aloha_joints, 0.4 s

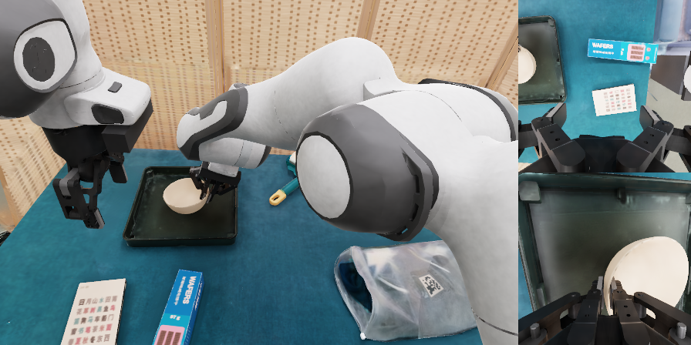R joints 27 48 5 -86 22 140 145, 616 176 60, -2 34 -94, -6 94 34, 6. L joints 0 -41 -1 -153 0 113 44, 335 252 319, 2 1 -100, -100 -1 -2, 85. Camera 8 16 670, 76 3 -65, 6 -100 3
[0.006, -0.719, -0.009, -2.665, 0.005, 1.969, 0.773, 1.00, 0.474, 0.831, 0.086, -1.504, 0.386, 2.450, 2.537, 0.08]

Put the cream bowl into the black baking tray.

[0.006, -0.719, -0.009, -2.665, 0.005, 1.969, 0.773, 1.00, 0.503, 0.858, 0.053, -1.493, 0.441, 2.465, 2.498, 0.00]
